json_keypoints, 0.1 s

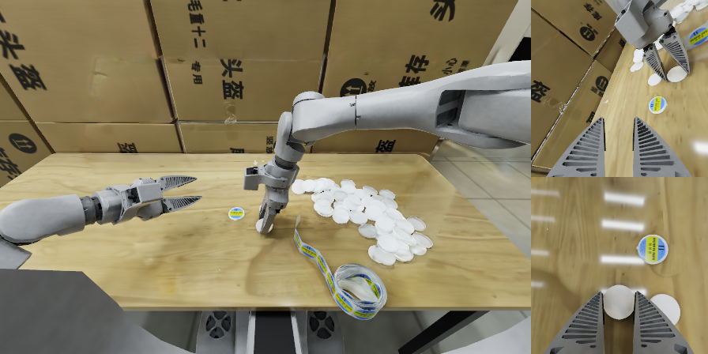R 218 29 19, -2 23 -97, 100 9 0, 52. L 242 232 143, 72 -56 -41, -64 -30 -71, 48. Base. Camera -235 23 564, 79 0 -62, 0 -100 1
{"right": {"points": [220.0, 1.0, 135.4, 181.9, 25.4, 18.6, 253.5, 31.7, 18.7]}, "left": {"points": [155.4, 300.2, 191.8, 220.1, 222.3, 119.1, 263.1, 242.6, 167.1]}, "base": [0.0, 0.0, 0.000]}

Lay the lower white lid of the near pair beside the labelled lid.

{"right": {"points": [220.0, 1.0, 135.4, 184.0, 25.6, 18.6, 251.4, 31.5, 18.7]}, "left": {"points": [155.2, 300.3, 191.8, 220.1, 222.5, 119.3, 262.8, 242.7, 166.9]}, "base": [-0.2, 0.2, 0.000]}
